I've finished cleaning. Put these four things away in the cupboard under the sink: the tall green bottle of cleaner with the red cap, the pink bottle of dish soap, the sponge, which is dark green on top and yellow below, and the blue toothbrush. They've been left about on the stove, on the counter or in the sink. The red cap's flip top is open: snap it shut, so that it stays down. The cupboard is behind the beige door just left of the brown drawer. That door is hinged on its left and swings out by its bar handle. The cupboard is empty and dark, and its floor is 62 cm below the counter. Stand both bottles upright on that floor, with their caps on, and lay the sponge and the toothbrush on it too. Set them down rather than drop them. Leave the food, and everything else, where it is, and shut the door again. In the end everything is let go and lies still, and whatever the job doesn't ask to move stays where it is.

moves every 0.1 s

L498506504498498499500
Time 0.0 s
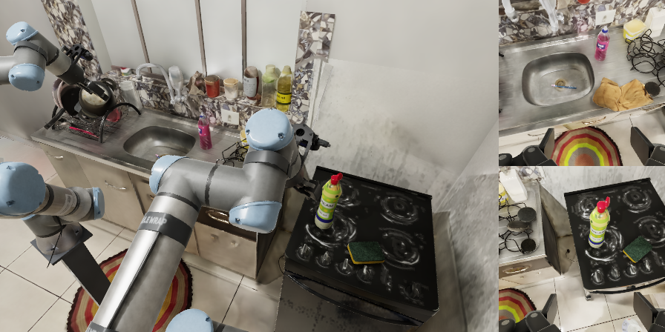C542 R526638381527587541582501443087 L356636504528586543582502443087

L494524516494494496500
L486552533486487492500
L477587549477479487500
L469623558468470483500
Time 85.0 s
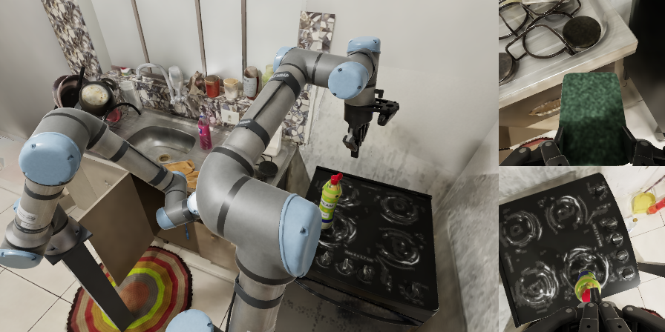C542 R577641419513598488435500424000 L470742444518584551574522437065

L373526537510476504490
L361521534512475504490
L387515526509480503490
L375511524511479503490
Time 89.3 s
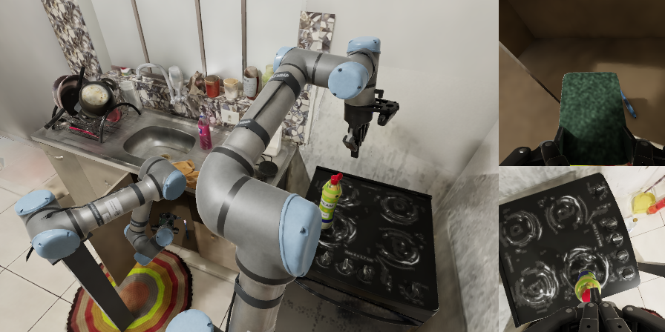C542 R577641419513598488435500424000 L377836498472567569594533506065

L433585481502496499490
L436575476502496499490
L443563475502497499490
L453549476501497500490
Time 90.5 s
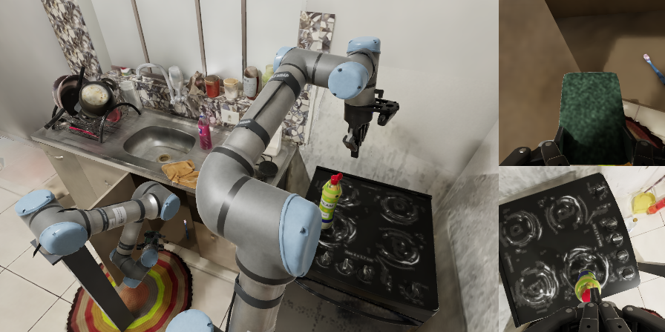C542 R577641419513598488435500424000 L355861489469566569594532512065

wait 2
L504505503500501499490
L514517513498502497490
L529535527496504495490
L546553545494506492490
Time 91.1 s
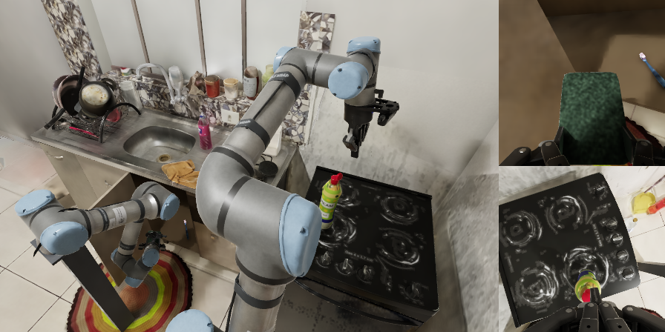C542 R577641419513598488435500424000 L358865492472567568595530510065

L564568565492509489490
L578575584492511486490
L564558570494509489490
L569555582494511488490
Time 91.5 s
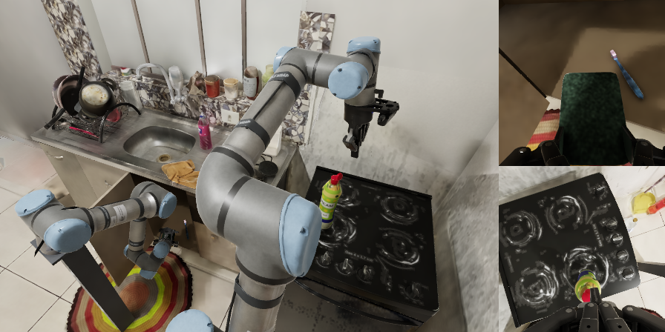C542 R577641419513598488435500424000 L374882508484574566598521500065

L572547591494512487490
L577542604495514486490
L561530584496511488490
L558521587497512488490
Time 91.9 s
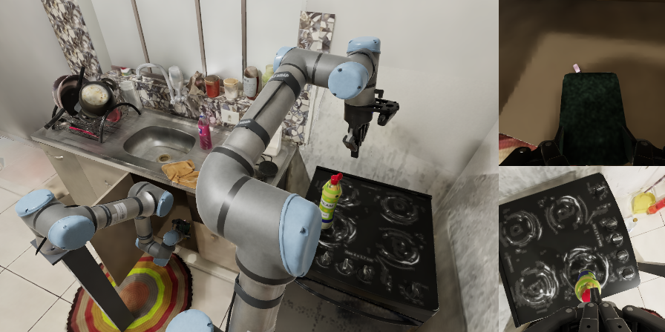C542 R577641419513598488435500424000 L391892530499578563599510490065

L551512582498511489490
L546506577499510490490
L536502563499508492490
L524500543500506495490
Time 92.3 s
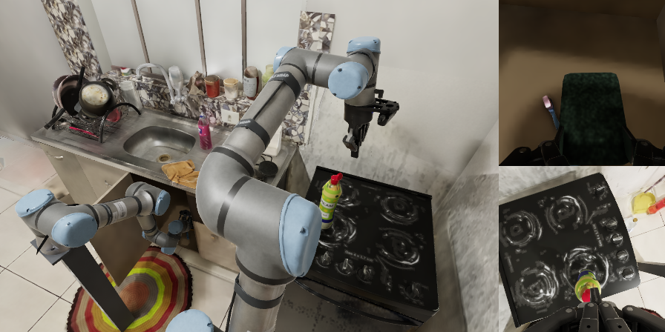C542 R577641419513598488435500424000 L402894548510578562598502481065

L514500526500504497490
L507500513
L503500506
L501500503
